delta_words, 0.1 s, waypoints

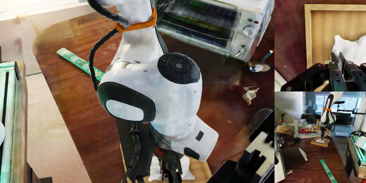R 65 701 379, -1 100 0, -21 0 98, 9. Camera 740, 0 74 68, 100 0 0

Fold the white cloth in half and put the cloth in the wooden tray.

R left 1 tipaway 0 close 9
